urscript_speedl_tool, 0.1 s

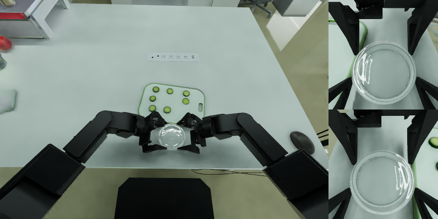R 73 554 196, -78 62 2, 1 -1 100, 99. L 9 552 196, 80 61 0, -1 1 -100, 100. Base. Camera 577, 2 87 49, 100 -2 0

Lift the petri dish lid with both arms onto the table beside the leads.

speedl(in_tool([-0.010, -0.021, 0.008, 0.03, 0.00, 0.03]), a=5) # right
rq_move(0) # right
speedl(in_tool([-0.014, 0.024, 0.009, -0.04, -0.02, -0.04]), a=5) # left
rq_move(2) # left
set_base([0.000, 0.000, 0.00])
